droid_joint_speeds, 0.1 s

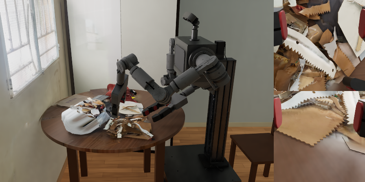R joints -90 93 -17 -99 -70 86 80, 294 36 53, 86 41 -31, 41 -91 -8, 106. L joints -143 -93 132 -77 -56 90 -29, 505 18 114, 2 -58 -82, -46 -73 50, 106. Camera 561 1777 880, -10 -93 -34, -99 10 0

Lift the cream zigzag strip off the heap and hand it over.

[0.00, -0.02, -0.01, -0.02, -0.02, 0.00, 0.00, 0.00, 0.01, 0.00, 0.00, 0.00, 0.00, 0.00, 0.00, 0.00]
